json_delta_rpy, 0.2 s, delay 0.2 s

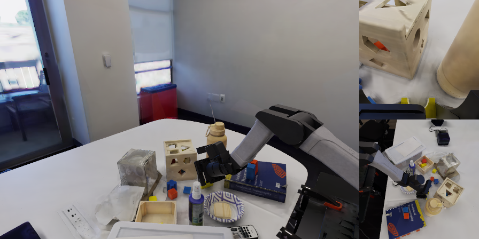R 574 -137 24, 71 -34 -61, -43 -90 0, 60. Camera 174 512 619, 60 -71 -37, -77 -63 -2

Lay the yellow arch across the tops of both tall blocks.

{"arm": {"position": {"x": -0.4, "y": -0.3, "z": 28.9}, "rotation": {"roll": -0.1, "pitch": -0.1, "yaw": 0.3}, "grip": 0.64}}
